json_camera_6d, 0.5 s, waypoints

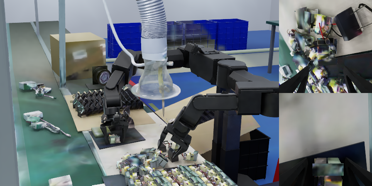R -104 201 1778, 8 99 -7, -98 7 -20, 69. L 103 218 1554, -48 80 36, 85 52 -3, 63. Camera 728, 0 -96 -29
{"right": {"position": [-0.104, 0.201, 1.778], "rotation": [0.190, -0.084, -0.978, -0.978, 0.065, -0.196], "gripper": 0.069}, "left": {"position": [0.103, 0.218, 1.554], "rotation": [0.206, -0.294, 0.933, 0.855, 0.518, -0.025], "gripper": 0.063}}

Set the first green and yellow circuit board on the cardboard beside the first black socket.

{"right": {"position": [-0.105, 0.198, 1.777], "rotation": [0.185, -0.093, -0.978, -0.980, 0.062, -0.191], "gripper": 0.070}, "left": {"position": [0.103, 0.218, 1.554], "rotation": [0.206, -0.293, 0.934, 0.854, 0.519, -0.025], "gripper": 0.065}}
